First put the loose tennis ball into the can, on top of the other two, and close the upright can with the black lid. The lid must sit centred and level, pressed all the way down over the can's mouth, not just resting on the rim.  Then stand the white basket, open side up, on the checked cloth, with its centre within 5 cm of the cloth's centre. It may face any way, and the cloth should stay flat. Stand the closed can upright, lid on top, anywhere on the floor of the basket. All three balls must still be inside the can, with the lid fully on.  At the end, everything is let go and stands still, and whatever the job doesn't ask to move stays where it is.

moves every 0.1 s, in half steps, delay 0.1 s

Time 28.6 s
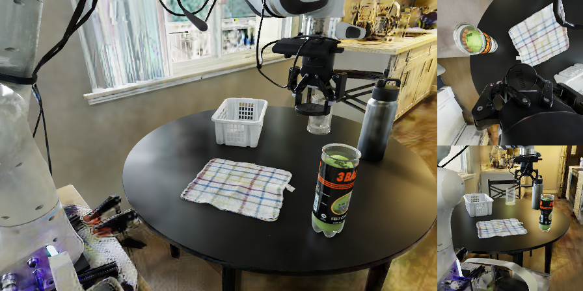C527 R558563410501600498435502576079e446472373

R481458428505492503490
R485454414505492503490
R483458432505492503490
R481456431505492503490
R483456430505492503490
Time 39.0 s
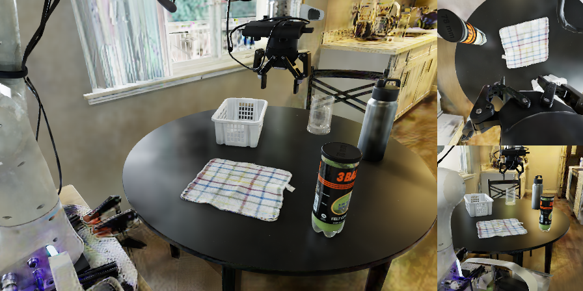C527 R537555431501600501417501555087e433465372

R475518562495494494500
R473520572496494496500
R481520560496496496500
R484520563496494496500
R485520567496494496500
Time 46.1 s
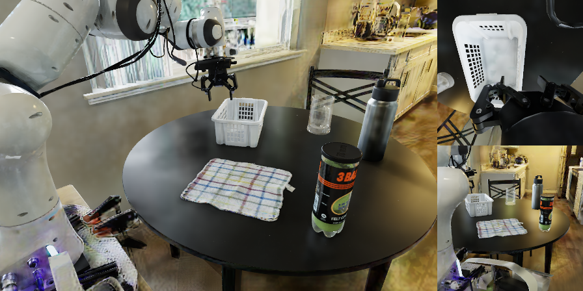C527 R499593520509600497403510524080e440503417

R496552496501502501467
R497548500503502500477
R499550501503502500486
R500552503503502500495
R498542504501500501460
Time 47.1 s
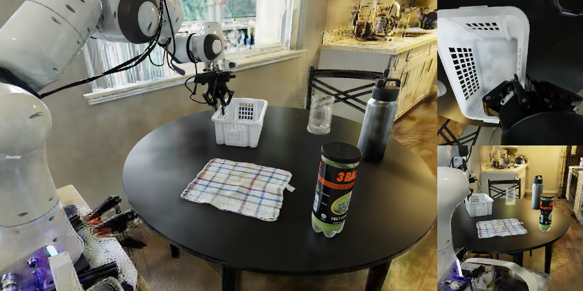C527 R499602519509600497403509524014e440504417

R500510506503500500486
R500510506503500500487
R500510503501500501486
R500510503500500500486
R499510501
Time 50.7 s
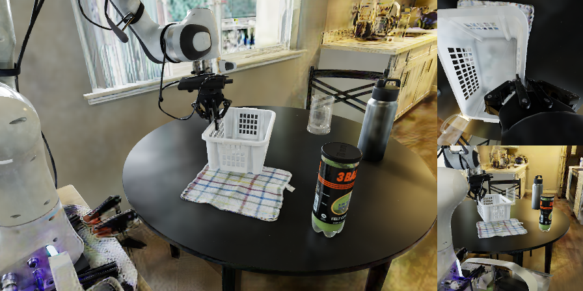C527 R493590449509600496404509527013e423462375

R483462421503494500490
R483470418504494499490
R484478415504494499490
R483488406503494500490
R486484427503494500490
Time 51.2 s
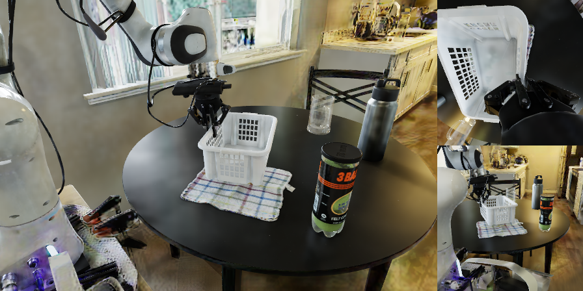C527 R492591436508600496404509527013e419460369

R488498444503494500490
R491510460504494499490
R492518467504494499490
R496518471503494500490
R500516476
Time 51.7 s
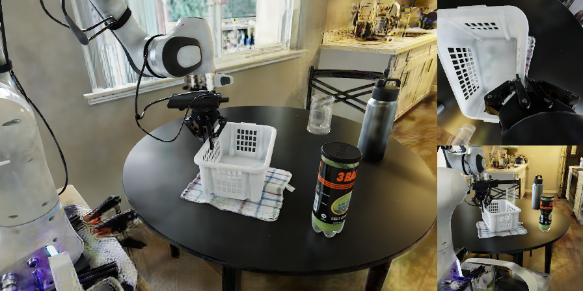C527 R489597428508600497404509527013e418459366

R505504485
R508500491
R509498495
R509500498
R509502498
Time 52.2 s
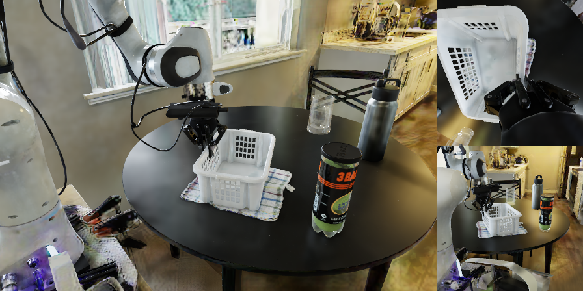C527 R489601426508600497404508527013e419459367

R507502496
R506506495
R507508493
R507506493
R507506493
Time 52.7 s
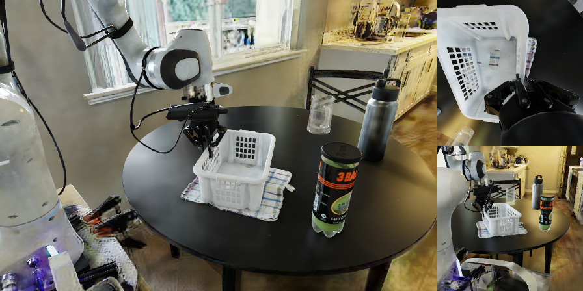C527 R489602427508600498404509527013e420460368

R507506493
R507506493
R507506493
R507506493
R507506493
R507506493
R507506493
R507506493
R506506492
R506506492
R506506492
R506504492497496500526
R506506492497496500526
R506504492497496500526
R507500493499496499518
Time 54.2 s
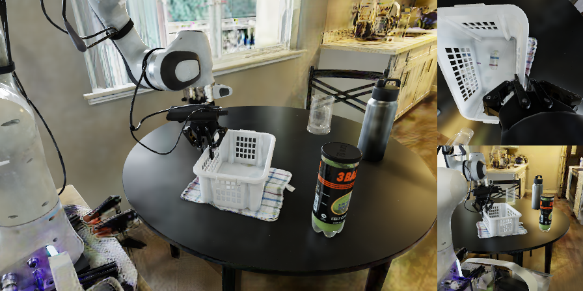C527 R489603426508600498404508527030e420460368

R509492498499496499510
R506486500
R504486502
R503488503
R499488501
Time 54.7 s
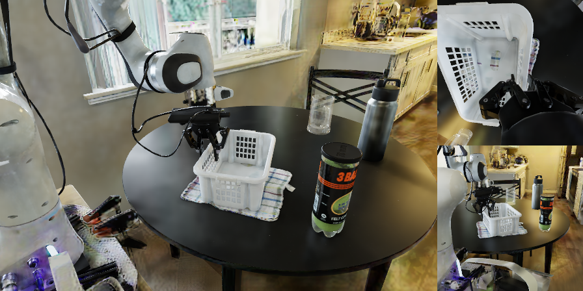C527 R491603426509600498404509525040e421460369

R497492500
R495494497
R495496497
R493500495
R495472497
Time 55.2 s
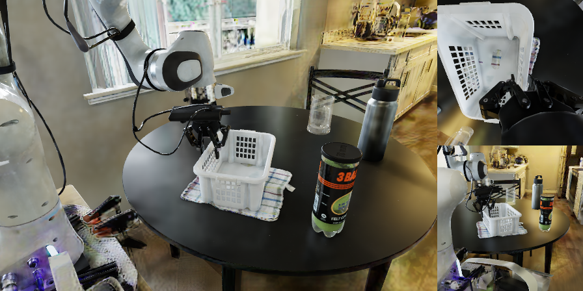C527 R491602426509600498404509525040e419459367

R496446498
R502400496503500500500
R507366493507500499500
R528354478519502494500
R545356460529504490500
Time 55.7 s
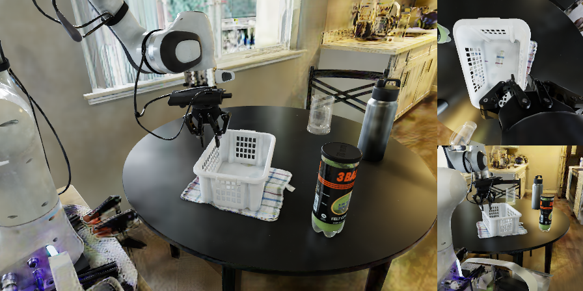C527 R493586425511599499404511524040e412458360

R556394445536506489540
R557432438537506491540
R554460441537506491540
R561476448539506487537
R565480450540506485529
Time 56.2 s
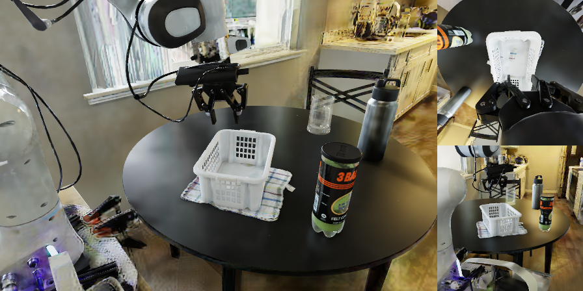C527 R506569412518596521405511530071e402457346

R567480451540506485520
R566478454540506485512
R568476456539506484500
R569476457538506485500
R572474455538506485500
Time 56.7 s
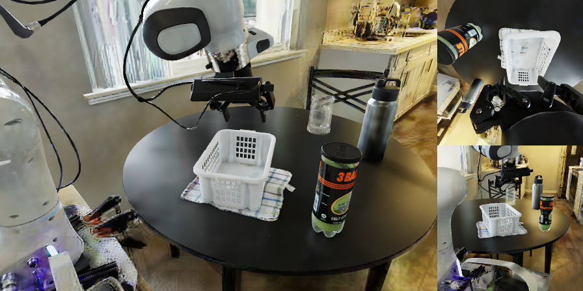C527 R517565402524588540407510534087e403458338

R578472452538508485500
R582470451536508484500
R585468448536508484500
R587468447536508484500
R585468445535508485500
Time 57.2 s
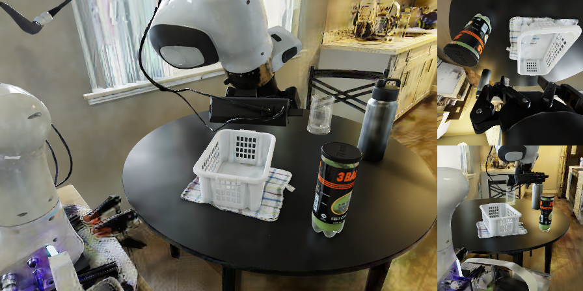C527 R529560392532574559408509539087e408460329

R585466445536506486500
R585464445538506488500
R585464445538506488500
R588466443538506488500
R590468441538506488500
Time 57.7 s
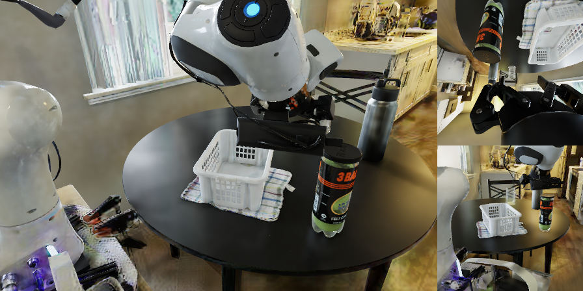C527 R543554381538555574410504543087e416467316

R590470441538506488500
R582492445535506488500
R575510452530504489500
R567522461527504492500
R560524468523504493500
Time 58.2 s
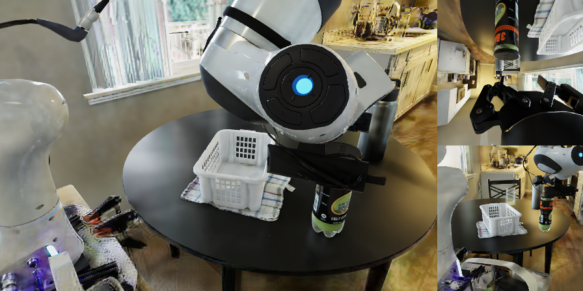C527 R553555372541538583410500544087e423476304

R552518475517504492500
R544518480510504494500
R535518482503504495500
R531520483500504494500
R528522483497504497500
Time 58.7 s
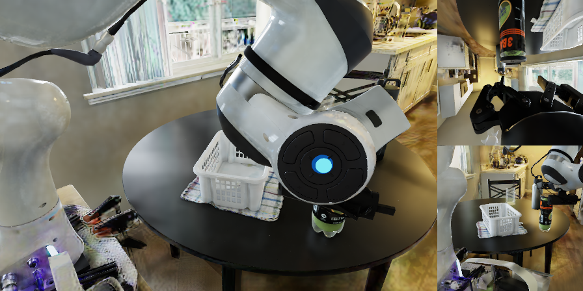C527 R556558371541530586410498544087e427484297

R529526482496504496500
R529528482495504497500
R529526482495504497500
R529520482495506497500
R529516482495506497500
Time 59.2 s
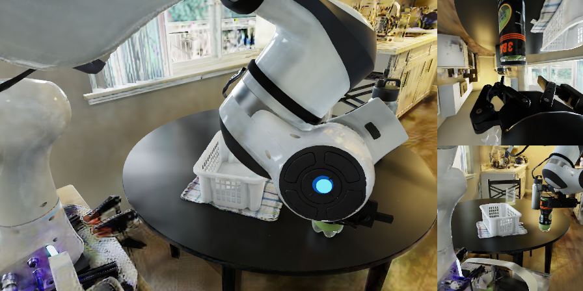C527 R556561371541529587410497543087e428486295

R530512479493506498500
R530512479492506497500
R530512479492506497500
R528512480492506497500
R525512483493506498500
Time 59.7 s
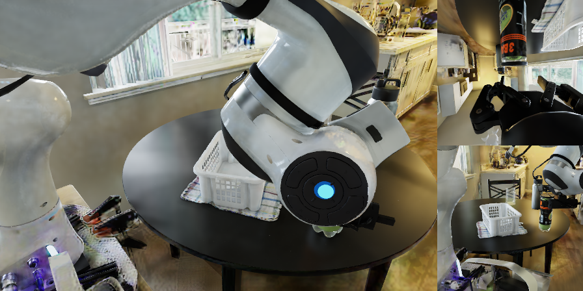C527 R558561370542529586410499544087e429486295

R518510490494504500500
R510506496
R504502499
hold
hold
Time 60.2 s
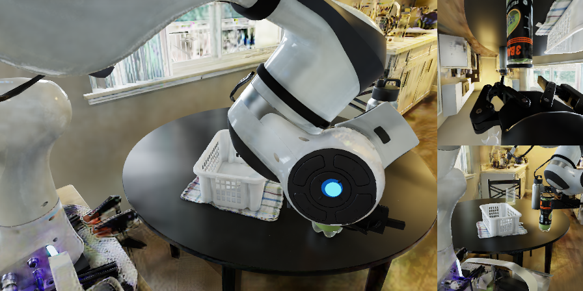C527 R560562369543531585411500546087e431487295

hold
R500520503
R501542507
R502566514
R504580523
R511574533
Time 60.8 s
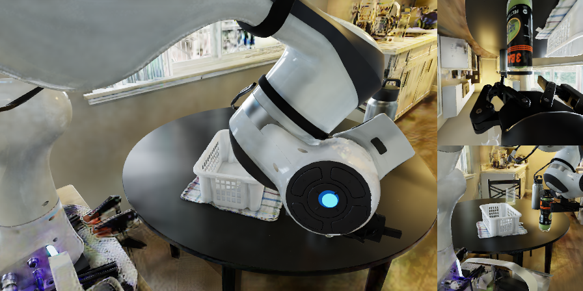C527 R560572370543533584411500546087e434491294

R518562538
R522536537
R524518533
R520502520
R514496506
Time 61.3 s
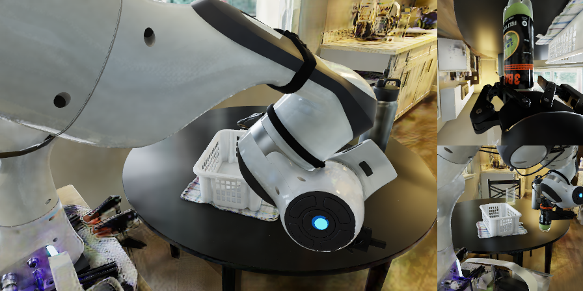C527 R562579377543532585411499545087e440498292

R509494498
R506496495
R504496496
R503496497
R501496499500500497460
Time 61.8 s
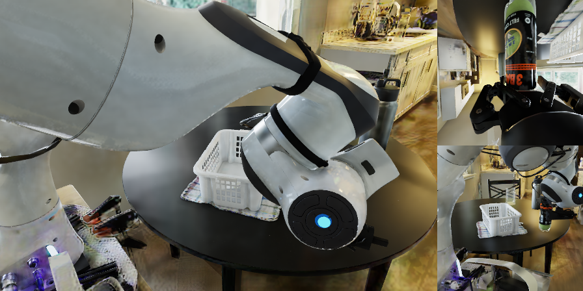C527 R563579377543532585411499546087e441499292

R500498500501500499460
R500498500501500499460
R500498500500500500460
R500498500500500500460
R500498500500500500460
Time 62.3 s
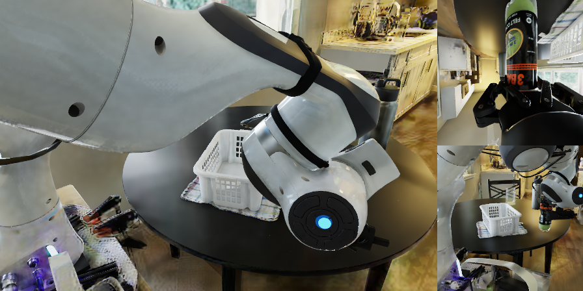C527 R563579377543531585411500546071e441499292

R500498500500500500460
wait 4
R500470500
R499442501
R493396504
R485362508500498503490
R463348519495492507490
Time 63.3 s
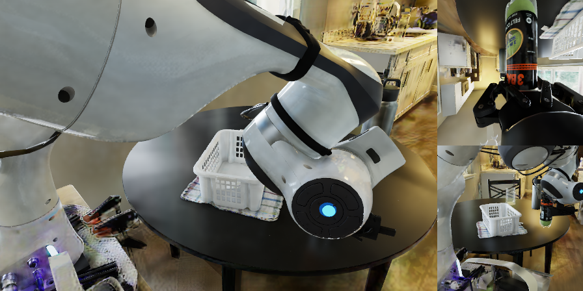C527 R566564377545528585411502546071e436494293

R441350533492486509490
R416368553488478513490
R400388568485474513490
R397424571485472516490
R400454568486474515490
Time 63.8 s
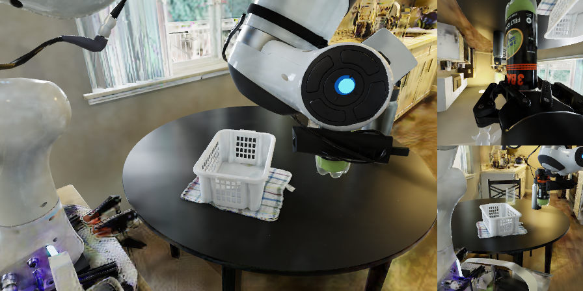C527 R555536387535530589406505535071e426481299

R404474564488474516490
R424490549492480515490
R425490548495480515490
R422490554496478514490
R413484562498476513490
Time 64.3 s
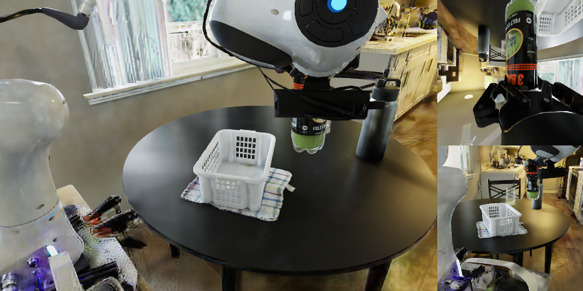C527 R544530397522535591403505522071e421475304

R426490552498480513490
R423492555498480513490
R419492556498478513490
R410490564499474514490
R423494552499478514490
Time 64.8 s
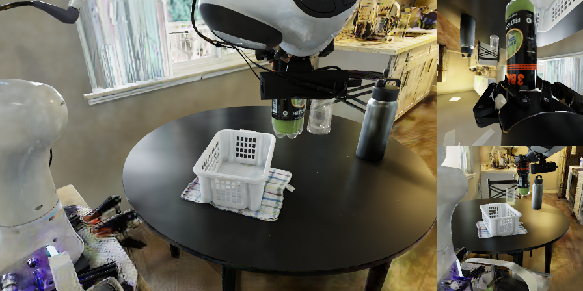C527 R533525407510535593401505509071e419473305

R420504555501478513490
R417512558504478513490
R407518567504474513490
R419516556505478512490
R426534552506480510490
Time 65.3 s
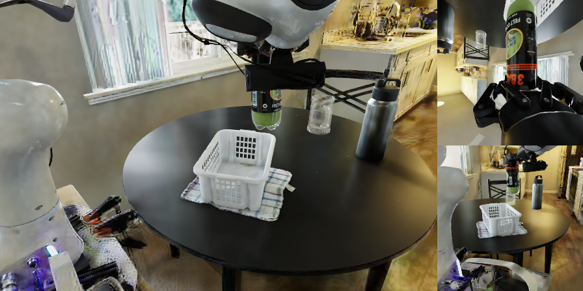C527 R522526416499536593400503497071e420473306

R431552548508480509490
R429568550509478508490
R442560541508482509490
R454568533508488509490
R465578523507492507490
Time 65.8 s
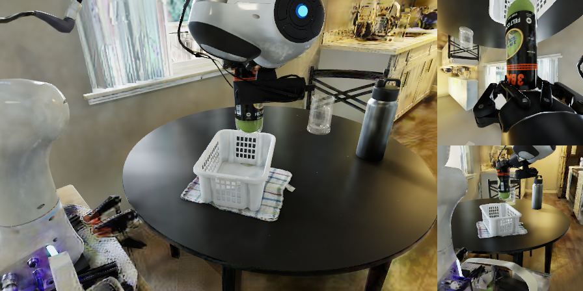C527 R515535422490534593401502488071e424475305

R470592521507494507490
R475578520507496507490
R479580519507496507490
R484582515505498506490
R487592512505498506490
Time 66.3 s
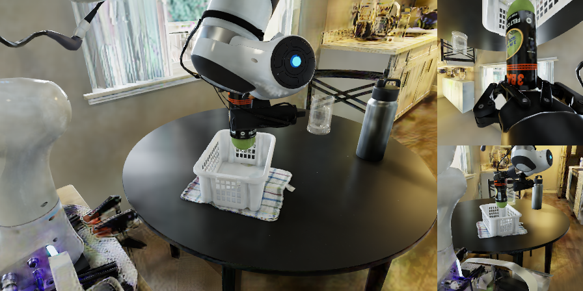C527 R512552424487533593401502485071e431479304

R487578512505500506490
R487578512505500506490
R488572511505500506490
R488570508504500504490
R488562508504500504490
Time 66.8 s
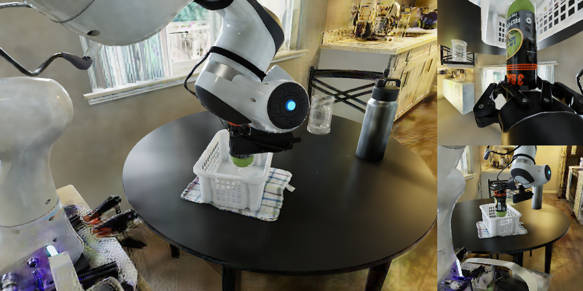C527 R512566424487533594401502485071e438484302

R490552509504498504490
R491536508504498504490
R491530508
R495526507
R497526505
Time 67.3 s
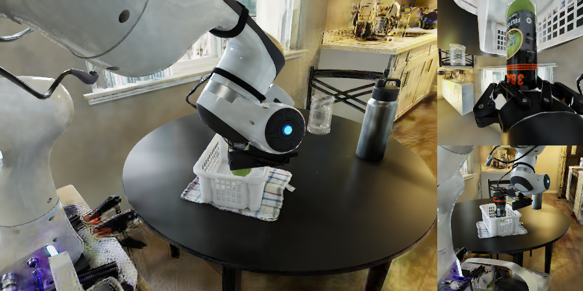C527 R511572425486532594401502485071e442488301

R497526505
R498524504
R498524504
R498522504
R500516506
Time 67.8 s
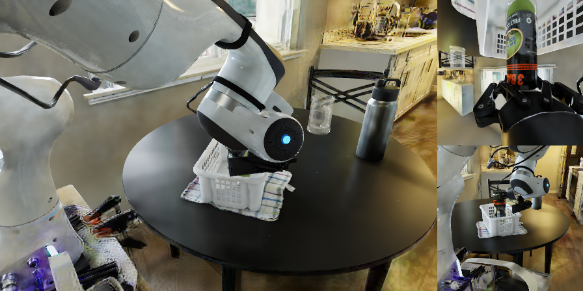C527 R511576425486532594401501484071e444490300

R500510506
R500506506
R498506504
R498506504
R500506503
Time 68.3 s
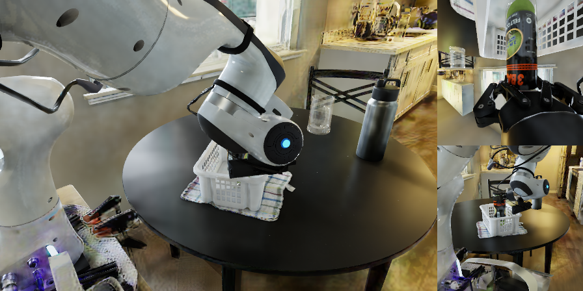C527 R510577425485531594401501484071e445492300

hold
hold
hold
hold
hold
